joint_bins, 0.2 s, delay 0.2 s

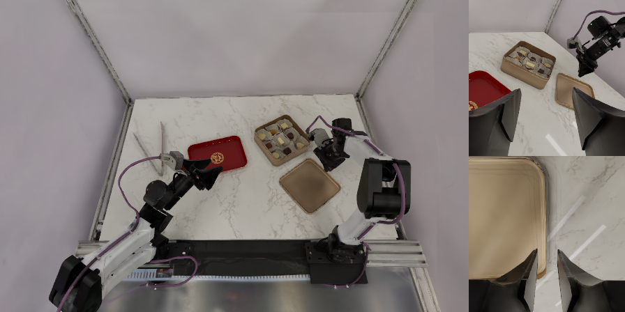R joints -5 97 61 -39 -5 -40, 322 -331 58, 27 9 -96, 59 -80 9, 22. L joints -30 43 11 41 12 -24, 237 109 240, 73 -67 15, -66 -64 39, 60. Camera -164 13 974, 51 3 -86, 0 -100 -3

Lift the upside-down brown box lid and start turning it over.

127 142 131 128 127 129 67 128 128 128 128 128 128 181
